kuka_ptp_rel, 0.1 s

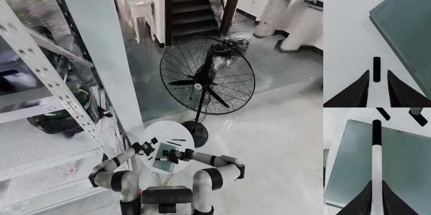R joints -41 53 -75 -117 21 28 -25, 328 -24 42, 5 57 -82, 100 -9 0, 14. L joints -31 53 -54 -114 36 47 -13, 416 108 36, 26 -39 -89, -83 -56 1, 27. Camera -73 2 1182, 64 1 -77, -3 -100 -3

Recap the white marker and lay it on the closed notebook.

R: PTP_REL {A1 -0.03, A2 0.06, A3 -0.04, A4 -0.08, A5 0.03, A6 0.02, A7 0.01}
R: GRIP(0.0)
L: PTP_REL {A1 0.02, A2 -0.02, A3 0.02, A4 0.02, A5 -0.01, A6 0.02, A7 -0.08}
L: GRIP(27.4)
